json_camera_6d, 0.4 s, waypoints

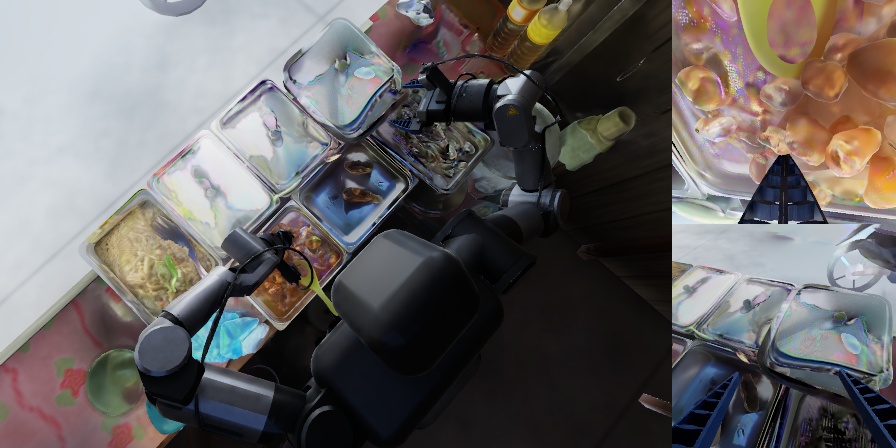R 165 -310 827, -75 -21 63, 39 -91 15, 101. L -174 62 987, 7 -1 100, -77 64 6, 0. Camera 1049, 0 -17 -98
{"right": {"position": [0.165, -0.310, 0.827], "rotation": [-0.539, -0.356, -0.763, 0.387, -0.910, 0.151], "gripper": 0.101}, "left": {"position": [-0.174, 0.062, 0.987], "rotation": [0.638, 0.769, -0.041, -0.766, 0.640, 0.062], "gripper": 0.000}}

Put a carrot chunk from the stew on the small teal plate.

{"right": {"position": [0.165, -0.310, 0.827], "rotation": [-0.539, -0.356, -0.763, 0.387, -0.910, 0.151], "gripper": 0.101}, "left": {"position": [-0.179, 0.056, 0.950], "rotation": [0.649, 0.760, -0.036, -0.758, 0.650, 0.050], "gripper": 0.040}}
